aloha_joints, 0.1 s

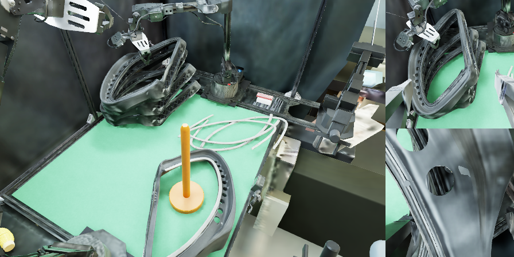R joints -57 5 -1 -11 82 -19, 345 -291 208, 17 -15 -97, 79 -57 23, 75. L joints 22 -28 -11 -8 59 18, 110 139 548, 24 -91 -33, -96 -18 -20, 76. Camera -335 523 723, 34 -65 -68, -89 -47 1
[0.392, -0.489, -0.198, -0.133, 1.023, 0.319, 1.00, -0.993, 0.080, -0.015, -0.199, 1.439, -0.332, 0.99]

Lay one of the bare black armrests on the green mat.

[0.391, -0.487, -0.191, -0.135, 1.018, 0.322, 1.00, -0.993, 0.081, -0.015, -0.199, 1.439, -0.332, 0.95]
